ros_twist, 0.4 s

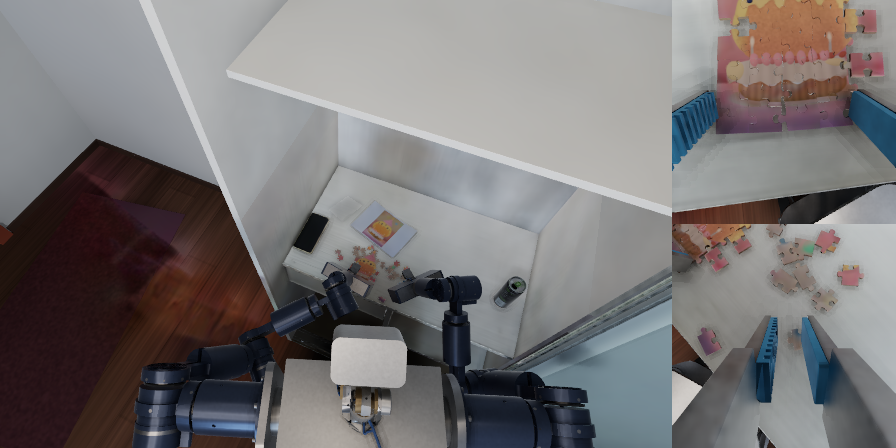R 447 -151 63, 41 21 -89, 46 -89 1, 15. L 482 8 17, 43 -23 -88, -47 -88 0, 79. Camera -83 37 1326, 51 3 -86, 5 -100 -1

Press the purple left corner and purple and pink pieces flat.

right_twist: {linear: {x: 0.000, y: 0.000, z: 0.000}, angular: {x: 0.00, y: 0.00, z: 0.00}}
right_gripper: {position: 0.015}
left_twist: {linear: {x: 0.001, y: 0.001, z: 0.001}, angular: {x: 0.00, y: 0.00, z: 0.00}}
left_gripper: {position: 0.075}
